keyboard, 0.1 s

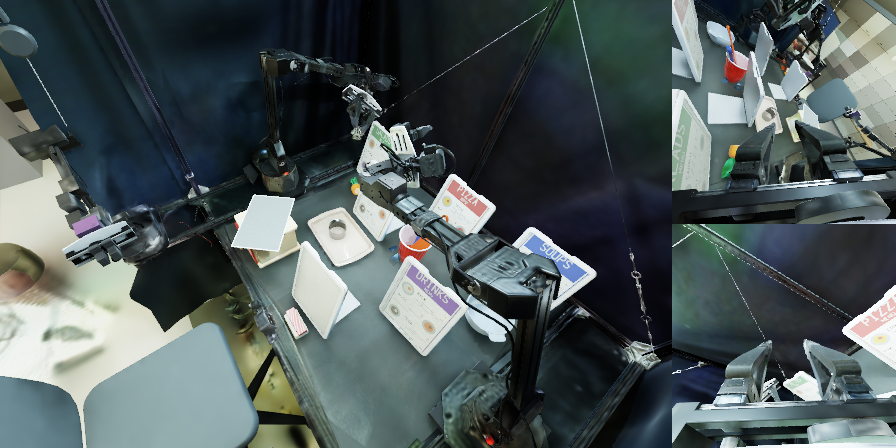R 231 406 608, 75 -4 66, 34 88 -33, 46. L 76 506 826, -7 32 -94, -74 -65 -17, 28. Camera 772, 0 77 64, 100 0 0

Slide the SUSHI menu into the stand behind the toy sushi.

L> a10 f7 s9 e2 j2 x1
